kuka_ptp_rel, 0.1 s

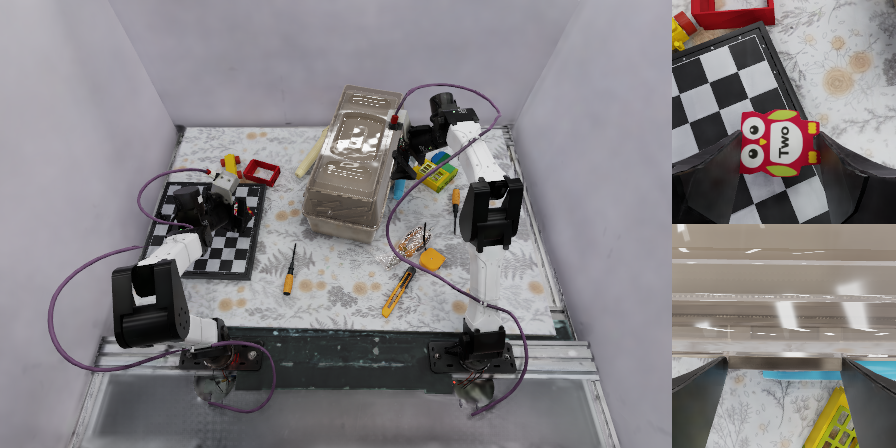R joints 7 131 123 -59 -47 -59, 495 -143 140, 19 75 -64, 97 -24 0, 92. L joints 10 80 36 9 30 19, 366 291 87, 79 -37 -49, -42 -91 1, 60. Camera -190 -3 947, 52 3 -86, 1 -100 -2

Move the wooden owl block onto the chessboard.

R: PTP_REL {A1 0.01, A2 0.08, A3 0.13, A4 -0.10, A5 0.05, A6 0.02}
R: GRIP(91.5)
L: PTP_REL {A1 1.82, A2 -1.84, A3 -1.22, A4 -0.45, A5 -0.95, A6 -0.60}
L: GRIP(18.6)
